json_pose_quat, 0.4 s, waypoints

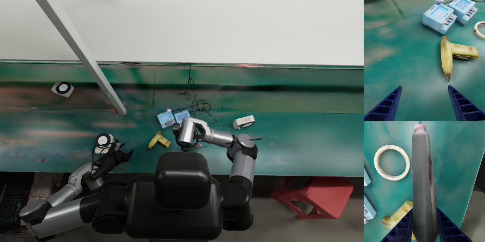R 295 -39 169, 1 -3 -100, -99 -12 -1, 33. L 282 293 143, 67 -43 -60, -48 -87 10, 68. Camera 45 -18 1282, 34 -1 -94, 2 -100 1
{"right": {"position": [0.295, -0.039, 0.169], "rotation": [0.009, 0.747, -0.664, 0.015], "gripper": 0.033}, "left": {"position": [0.282, 0.293, 0.143], "rotation": [0.152, 0.872, -0.201, 0.419], "gripper": 0.068}}

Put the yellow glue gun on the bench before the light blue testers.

{"right": {"position": [0.287, -0.005, 0.102], "rotation": [0.057, 0.747, -0.660, 0.067], "gripper": 0.000}, "left": {"rotation": [0.152, 0.872, -0.202, 0.419]}}
